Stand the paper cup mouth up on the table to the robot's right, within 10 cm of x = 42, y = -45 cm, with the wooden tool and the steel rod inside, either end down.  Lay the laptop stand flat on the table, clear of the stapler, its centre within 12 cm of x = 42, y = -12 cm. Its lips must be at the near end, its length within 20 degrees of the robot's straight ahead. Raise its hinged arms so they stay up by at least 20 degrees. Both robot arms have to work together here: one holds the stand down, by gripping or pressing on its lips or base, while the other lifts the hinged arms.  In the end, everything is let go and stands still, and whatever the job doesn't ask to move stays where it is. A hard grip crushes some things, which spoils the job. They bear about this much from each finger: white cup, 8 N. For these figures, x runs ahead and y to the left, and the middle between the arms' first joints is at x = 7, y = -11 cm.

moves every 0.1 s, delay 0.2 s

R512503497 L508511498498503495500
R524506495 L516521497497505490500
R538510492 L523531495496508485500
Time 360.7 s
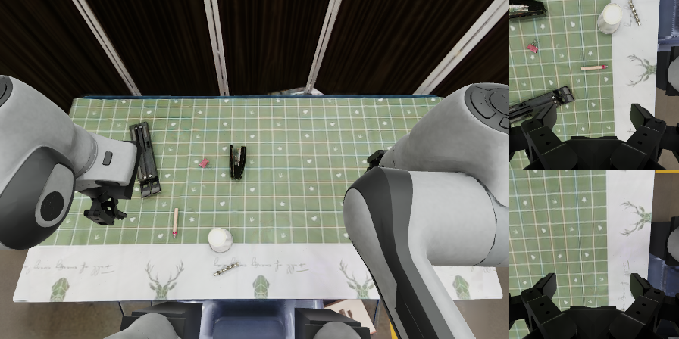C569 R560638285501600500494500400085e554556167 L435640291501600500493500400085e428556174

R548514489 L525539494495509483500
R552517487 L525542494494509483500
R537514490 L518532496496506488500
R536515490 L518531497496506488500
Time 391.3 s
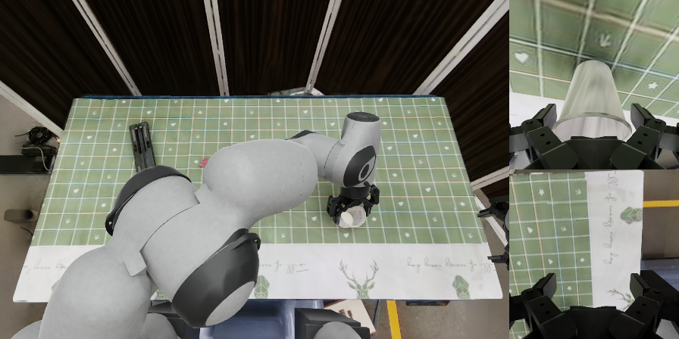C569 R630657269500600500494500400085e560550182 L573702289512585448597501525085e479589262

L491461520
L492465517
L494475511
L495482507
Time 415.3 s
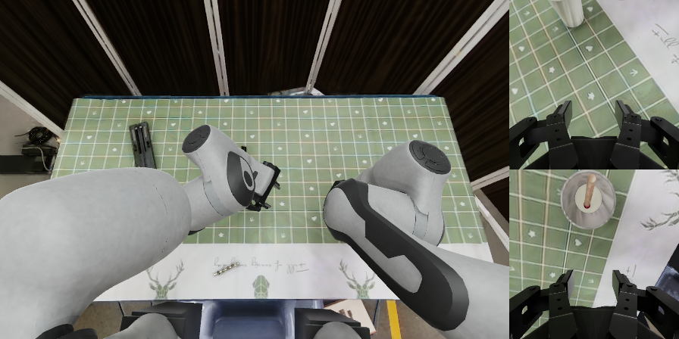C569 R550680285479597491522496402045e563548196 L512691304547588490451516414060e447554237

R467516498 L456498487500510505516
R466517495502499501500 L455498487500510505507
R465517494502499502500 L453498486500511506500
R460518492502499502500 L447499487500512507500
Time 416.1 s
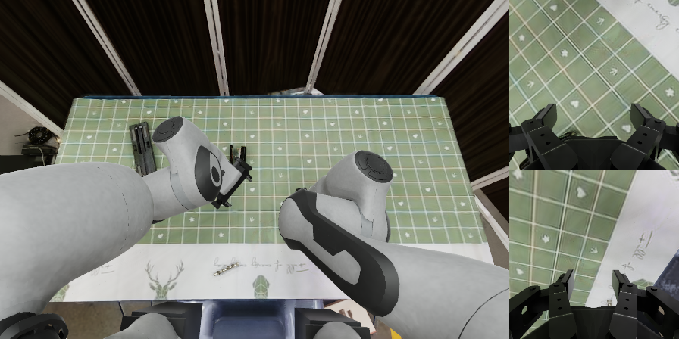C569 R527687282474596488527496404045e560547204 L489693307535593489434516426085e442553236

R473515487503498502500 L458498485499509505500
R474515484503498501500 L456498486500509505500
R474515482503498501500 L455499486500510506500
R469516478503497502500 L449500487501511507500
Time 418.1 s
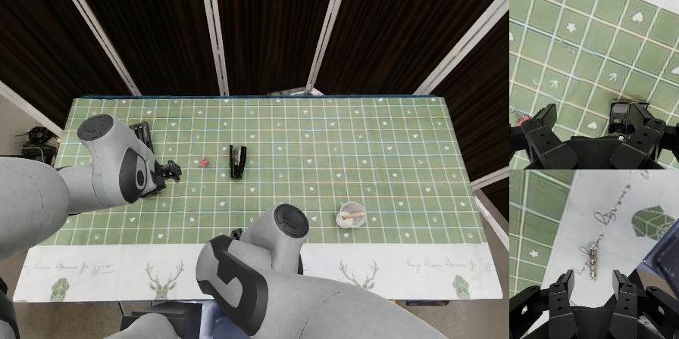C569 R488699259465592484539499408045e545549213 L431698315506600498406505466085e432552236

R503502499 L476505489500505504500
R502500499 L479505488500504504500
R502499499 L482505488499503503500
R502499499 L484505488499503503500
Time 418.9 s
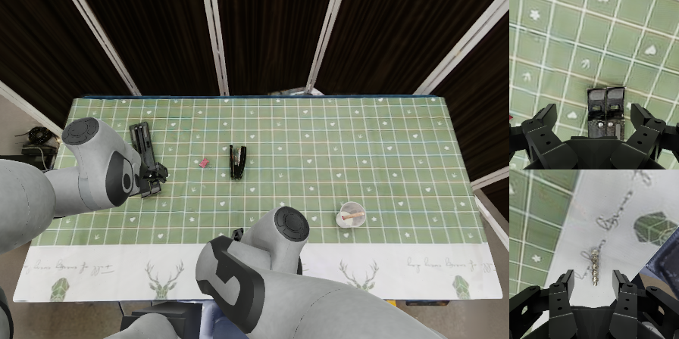C569 R489700259466593486538500408045e544549214 L422698316502600501403502474085e430552237

R500498501 L491504487
R500498501 L494504487
R499498500 L495504487
R499498500 L495504487
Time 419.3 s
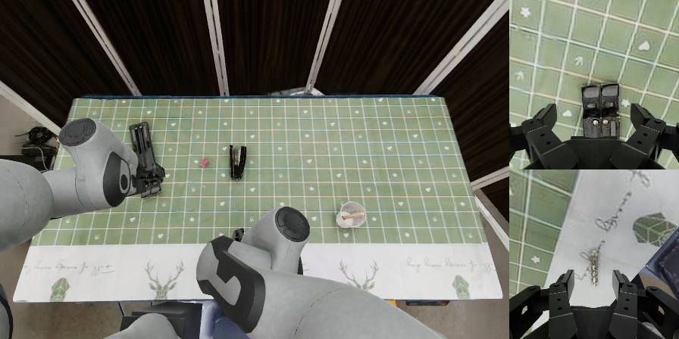C569 R490700259466593486538500408045e544549214 L420699316501600502403501476085e429552237

R499498500 L496503486
L496503488
L498501492
L500499496
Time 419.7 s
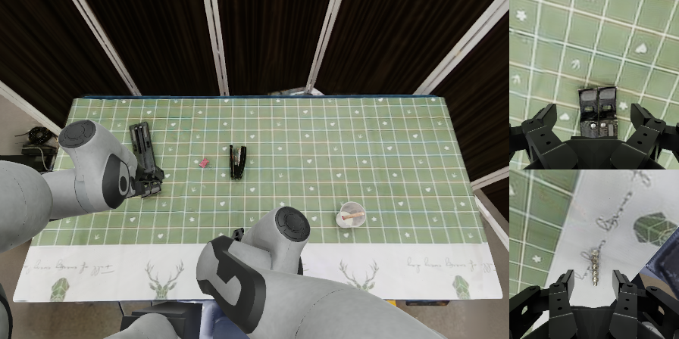C569 R489699260466593486538500408045e544549213 L419700314500600500403500476085e429552237

L502497499
L503496500
L503496500
L502497500
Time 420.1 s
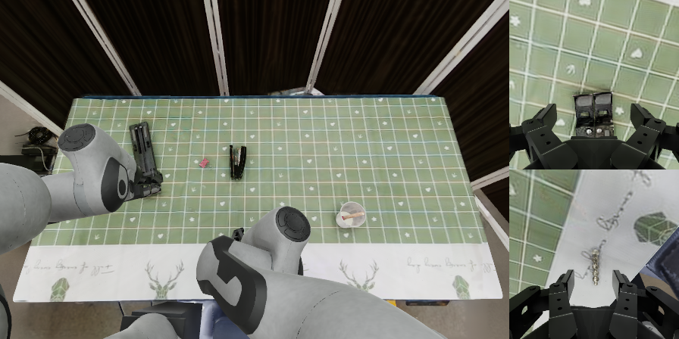C569 R489699260465593486538500408045e545549213 L418700313500600500403500476085e429552237

L501498499
hold
hold
hold
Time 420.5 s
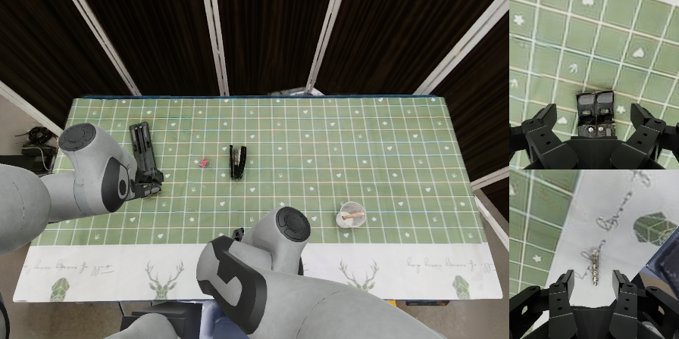C569 R489699259465593486538500408045e545549213 L419700313500600500403500476085e429552236

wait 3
R496511497 L499512502499498500500
R492522494499498500500 L498525503499495500500
R488533493499498499483 L497537504499495500500
R486542494499498498483 L497548505500495500500
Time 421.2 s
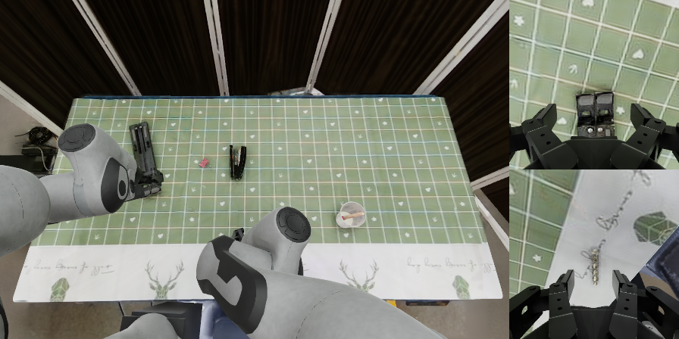C569 R489700259464592486538501408045e543549214 L419700312500600500403500474085e429553238

R485542498500499497486 L498547506
R486539501501499497495 L499542507
R490529504501500496500 L499529508
R493521505501500497500 L498518510
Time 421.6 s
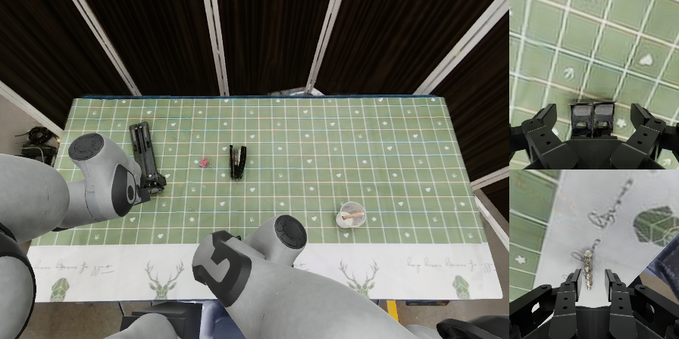C569 R486708255463592484540500408028e536552219 L418710311499600500405499469085e430556245

R495514506502500497500 L497511511
R496510505502500497500 L497507510
R496508505502500497500 L498506509
R497508504502500497500 L498507507
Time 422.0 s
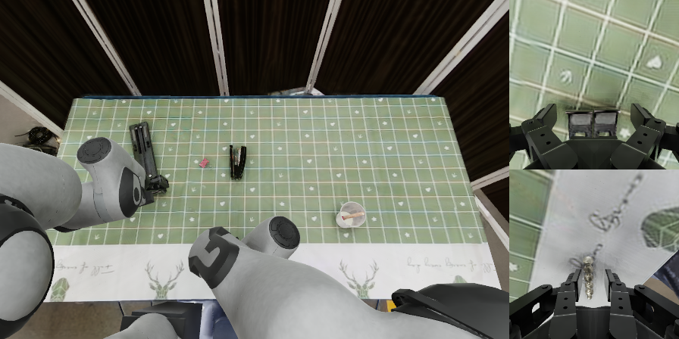C569 R485711256464592484540499408028e531554223 L418713312499600500405499469085e430558250

R497508502 L499506504
R498507501 L500505502
R499505501500500499472 L500503501500501500460
R500502502500500500472 L501500500500501500460
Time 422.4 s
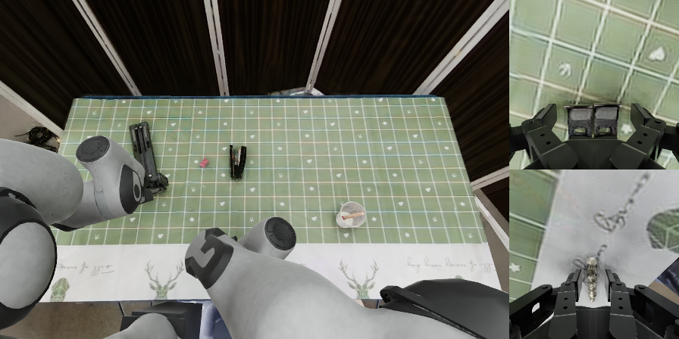C569 R484713256466593485540500408028e530554224 L418715314500600500405500470085e430559252

R501499502500501500476e501499499 L500498500500500500460
R500500500500500500485 L500500500500500500460
R500500500500500500491 L500500500500500500460
R500500500500500500491 L500500500500500500460
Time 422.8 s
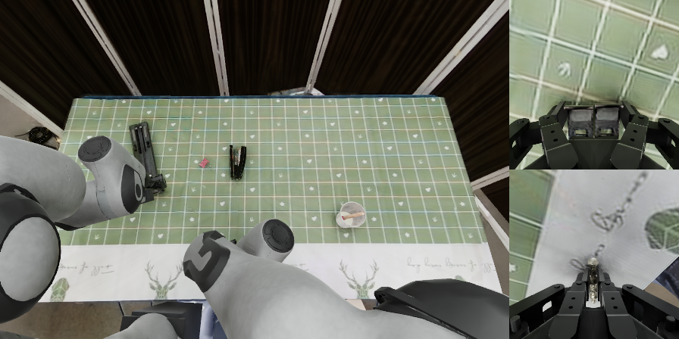C569 R485713255466593485541500409009e529555223 L418715314500600500404500471060e430560253

R500500500500500500491 L500500500500500500460
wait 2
R500489503499501501491 L501490499
R500478506 L501480499
R511463512498505496491 L501462499
R521450516498509491491 L501445498
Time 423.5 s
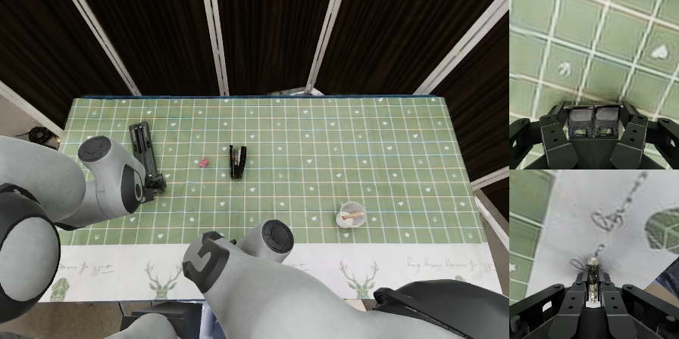C569 R485712256467593485541500409009e531554222 L418715314500600500404500471060e430559251

R534450517498512487491 L501449496
R544455514498514485491e563481458 L502459494
R543466506497512488491 L503474491
R548472506497513486491 L503486487
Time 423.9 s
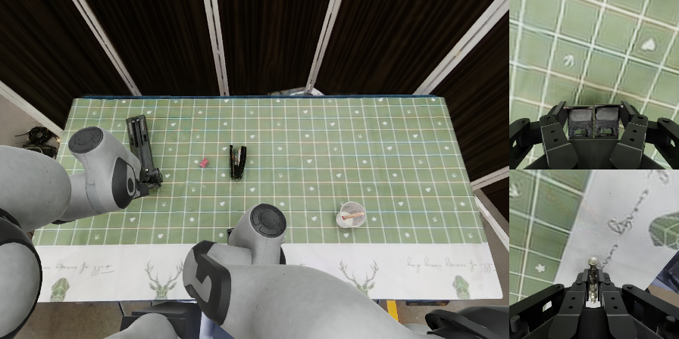C569 R488702265477597488534496406009e538551218 L417705317500600501404501472060e430556245

R550476507496514484491 L503492487497498501490
R543481505497511486491 L503493487497498501490
R544481507497512485491 L503492491
R546479510497513483491 L502492495
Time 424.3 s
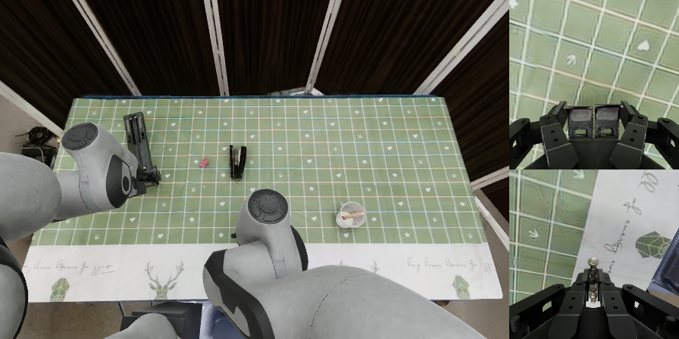C569 R498697269489599489522491403009e547548213 L418704315500600500404500471060e430554241

R540481508498511485491 L501493498
R542479512498511483491 L500496499
R546478513498512481491
R541481510498510483491
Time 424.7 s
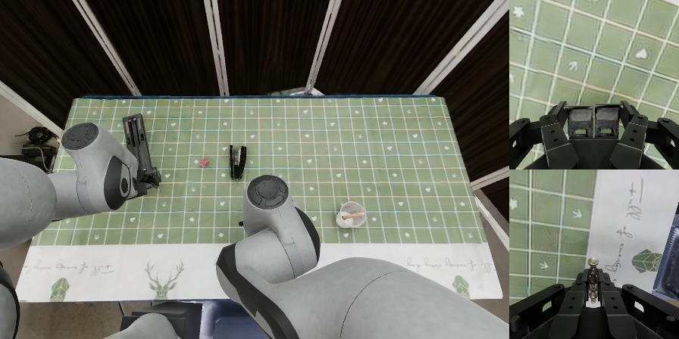C569 R507693273500599487510487401009e550548211 L418701314500600499405500470060e430553239

R544480513499512482491 L499503501
R548479515499513480491 L499503501
R543481512499511482491 L499503502
R546480514499511481491 L499503502
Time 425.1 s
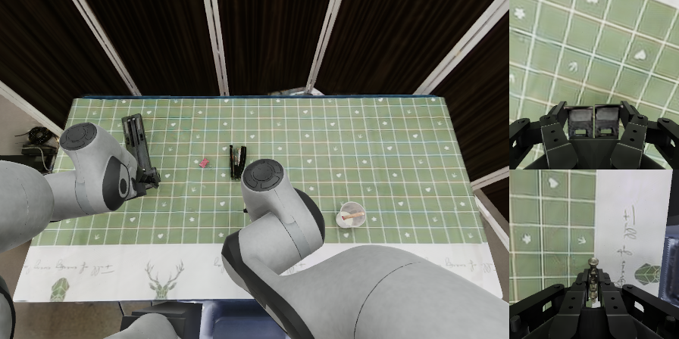C569 R516689278513598485498485401009e551548211 L418701313500600499405500470060e429553238

R549480516499512479491 L499503502
R544483513499511481491 L499503502
R546483516499512480491 L499503502
R549482517498513478491 L499502502
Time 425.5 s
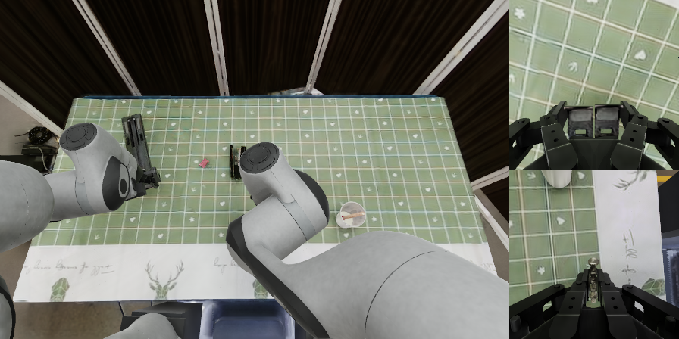C569 R525684283525595482487486402009e551548212 L418701313500600499405500470060e429553238

R544485514498511480491 L500502502
R546483517498512479491 L500501503
R550481518498513478491 L500500503
R545483515499511481491 L500500503
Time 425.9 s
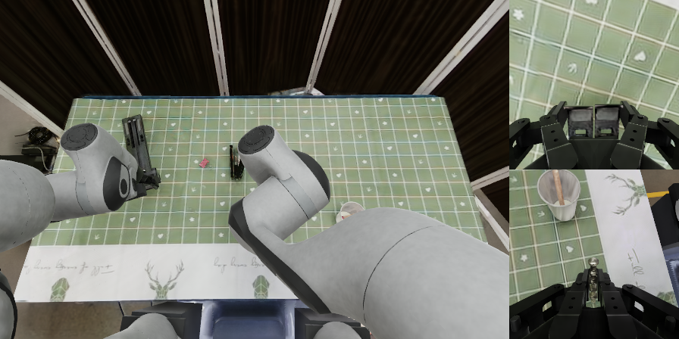C569 R533681287537590478475487404009e550549216 L418702313500600499405499470060e429553239

R547482517499512480491 L500500502
R547482516499512480491
R547481515499512480491
R539485511499509484491
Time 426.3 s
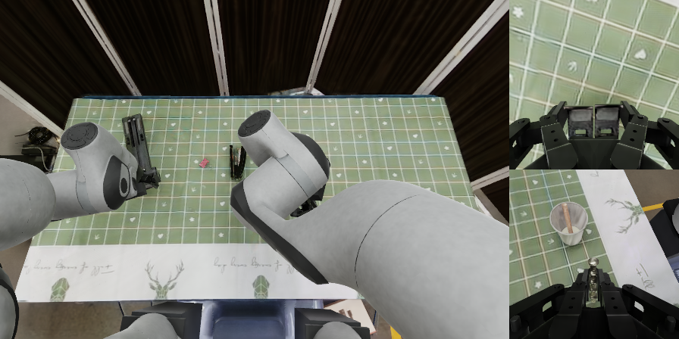C569 R542677292547584473464490407009e548550222 L418701314500600499405499470060e430553239

R536485509499508486491
R534485507500507487491
R533484507500507487491
R532485506500506487491
